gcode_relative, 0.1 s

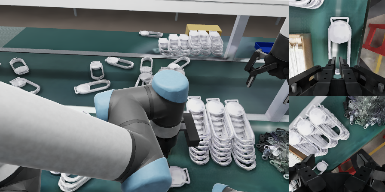R 330 -284 302, -2 2 -100, -67 -75 0, 85. L 240 -14 96, 0 0 -100, -100 -10 0, 9. Camera -92 39 632, 76 0 -65, 3 -100 3

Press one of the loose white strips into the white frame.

T2 G91 G1 X29.3 Y12.9 Z0.0 A0.0 B0.0 C0.0 S8.5
